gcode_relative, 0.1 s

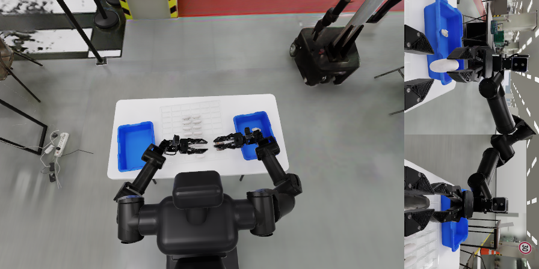R 388 -116 205, -5 98 -17, 100 5 2, 21. L 386 -60 176, 0 -99 -16, -100 0 0, 37. Camera 6 -22 1328, 37 -2 -93, -5 -100 0

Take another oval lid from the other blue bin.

T1 G91 G1 X-0.4 Y2.6 Z-0.4 A1.3 B0.2 C-0.3 S11.0
T2 G91 G1 X0.0 Y-3.2 Z0.2 A-1.4 B-0.2 C-0.1 S37.0
